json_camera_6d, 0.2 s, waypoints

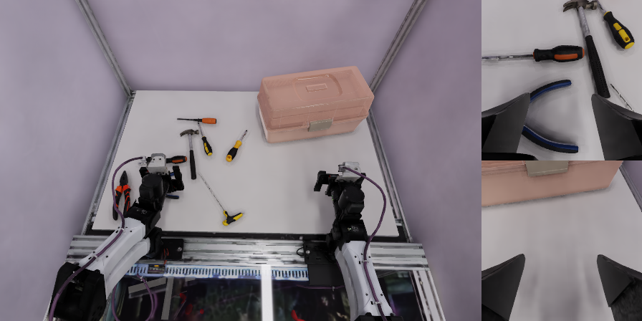R 328 51 936, 8 -75 66, 100 4 -8, 92. L -269 52 984, 0 -61 79, 100 -4 -3, 81. Camera 944, -1 -52 -85
{"right": {"position": [0.328, 0.051, 0.936], "rotation": [-0.028, -0.665, -0.746, 0.996, 0.044, -0.077], "gripper": 0.092}, "left": {"position": [-0.269, 0.052, 0.984], "rotation": [-0.055, -0.790, -0.611, 0.998, -0.044, -0.032], "gripper": 0.081}}

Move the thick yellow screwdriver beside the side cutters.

{"right": {"position": [0.328, 0.051, 0.936], "rotation": [-0.028, -0.665, -0.746, 0.996, 0.044, -0.077], "gripper": 0.092}, "left": {"position": [-0.240, 0.014, 0.972], "rotation": [-0.046, -0.787, -0.615, 0.999, -0.036, -0.029], "gripper": 0.067}}
